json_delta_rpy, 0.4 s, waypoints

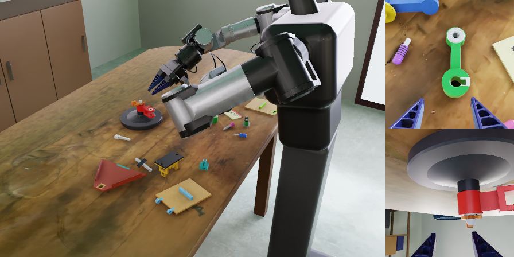R 570 -50 104, 44 64 -63, -82 57 1, 35. L 322 -85 53, 43 -56 -70, -78 -62 2, 46. Camera -241 1130 788, 40 -76 -51, -88 -47 0

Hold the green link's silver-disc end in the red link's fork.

{"right": {"position": {"x": 0.0, "y": 0.0, "z": -0.2}, "rotation": {"roll": -0.3, "pitch": -0.1, "yaw": 0.1}, "grip": 0.36}, "left": {"position": {"x": -9.0, "y": -4.8, "z": -5.7}, "rotation": {"roll": 0.9, "pitch": -0.9, "yaw": -1.4}}}
